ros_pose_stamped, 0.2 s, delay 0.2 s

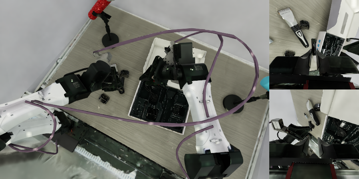R 347 55 176, -2 68 -73, 12 -72 -68, 35. L 289 158 119, 62 -21 -76, 33 -80 49, 17. Camera 144 -3 770, 23 13 -97, 47 -88 -1
right_pose: {position: {x: 0.3466, y: 0.0548, z: 0.1762}, orientation: {x: -0.928, y: -0.062, z: -0.012, w: 0.368}}
right_gripper: {position: 0.0355}
left_pose: {position: {x: 0.2891, y: 0.1581, z: 0.1185}, orientation: {x: 0.904, y: 0.247, z: 0.290, w: 0.193}}
left_gripper: {position: 0.0169}

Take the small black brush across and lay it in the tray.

right_pose: {position: {x: 0.3347, y: 0.0595, z: 0.1817}, orientation: {x: -0.923, y: -0.059, z: 0.013, w: 0.379}}
right_gripper: {position: 0.0362}
left_pose: {position: {x: 0.2925, y: 0.1176, z: 0.1521}, orientation: {x: 0.880, y: 0.207, z: 0.311, w: 0.295}}
left_gripper: {position: 0.0101}
